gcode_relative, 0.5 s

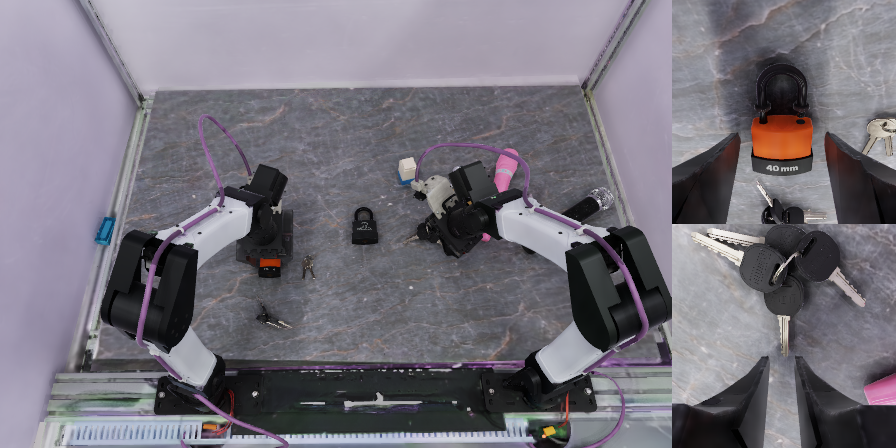R 294 -172 28, 29 29 -91, 69 -72 0, 19. L 271 205 26, 22 0 -98, 1 -100 0, 61. Camera -160 37 979, 47 3 -88, 0 -100 -3

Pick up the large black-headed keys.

T1 G91 G1 X0.5 Y0.0 Z-6.0 A0.2 B0.0 C0.1 S17.7
T2 G91 G1 X0.2 Y-1.1 Z36.7 A-2.8 B-7.5 C-0.3 S50.1
